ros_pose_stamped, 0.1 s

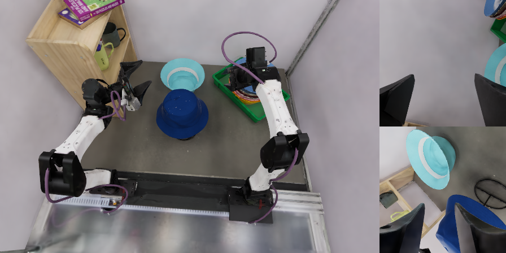R 435 -165 281, 62 26 -74, -67 -31 -68, 43. L 363 160 366, 45 -88 13, -18 -23 -96, 86. Camera -164 -47 958, 47 3 -88, 7 -100 0
right_pose: {position: {x: 0.4348, y: -0.1654, z: 0.2808}, orientation: {x: -0.784, y: 0.503, z: -0.205, w: 0.300}}
right_gripper: {position: 0.0425}
left_pose: {position: {x: 0.3632, y: 0.1596, z: 0.3657}, orientation: {x: -0.237, y: 0.615, z: -0.748, w: 0.077}}
left_gripper: {position: 0.0860}

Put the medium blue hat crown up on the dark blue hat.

right_pose: {position: {x: 0.4186, y: -0.2523, z: 0.2556}, orientation: {x: -0.680, y: 0.666, z: -0.210, w: 0.223}}
right_gripper: {position: 0.0434}
left_pose: {position: {x: 0.3632, y: 0.1596, z: 0.3656}, orientation: {x: -0.237, y: 0.615, z: -0.748, w: 0.077}}
